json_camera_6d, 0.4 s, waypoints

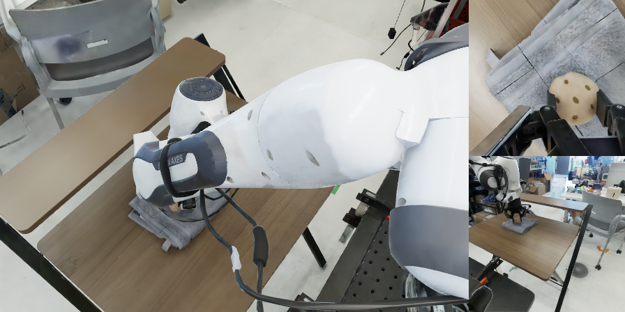R -119 99 875, -20 60 78, -20 -80 57, 43. Camera 812, 0 -58 -81
{"arm": {"position": [-0.119, 0.099, 0.875], "rotation": [-0.961, 0.040, -0.274, -0.195, -0.799, 0.569], "gripper": 0.043}}

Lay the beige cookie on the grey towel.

{"arm": {"position": [-0.125, 0.091, 0.881], "rotation": [-0.960, 0.025, -0.279, -0.184, -0.805, 0.564], "gripper": 0.089}}
